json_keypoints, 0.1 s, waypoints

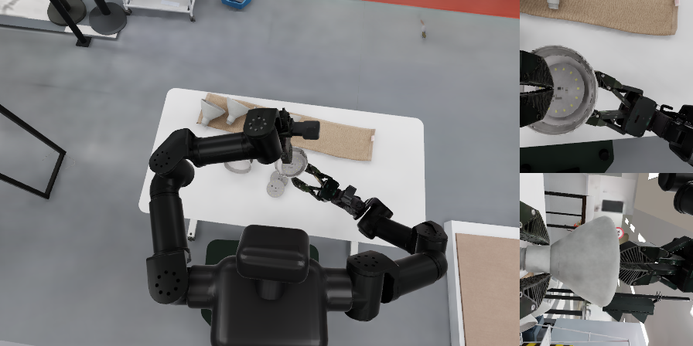R 401 -100 214, 48 87 14, 87 -49 7, 35. L 414 -72 299, -11 -29 -95, -99 13 8, 1. Camera 13 33 1354, 31 -1 -95, 2 -100 1
{"right": {"points": [343.7, -204.0, 197.9, 377.0, -86.3, 212.1, 424.9, -113.2, 216.1]}, "left": {"points": [427.2, -37.9, 413.0, 403.0, -71.0, 299.7, 424.1, -73.8, 298.1]}}

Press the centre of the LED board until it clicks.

{"right": {"points": [343.4, -203.8, 198.0, 391.4, -94.4, 213.7, 408.8, -104.1, 215.2]}, "left": {"points": [421.6, -42.3, 392.9, 398.8, -76.1, 279.6, 418.5, -78.8, 278.2]}}
